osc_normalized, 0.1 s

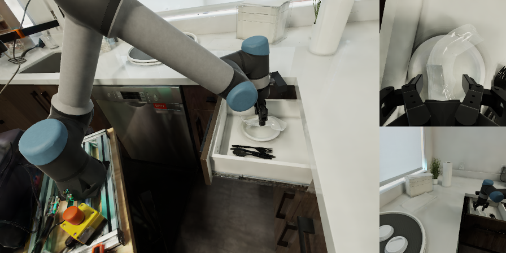R 207 -649 -89, 0 -13 -99, -100 3 0, 61. Camera -351 -446 420, 73 10 -67, -1 -99 -16

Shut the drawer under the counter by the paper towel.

[0.000, 0.000, -0.002, 0.000, 0.000, 0.000, -0.43]
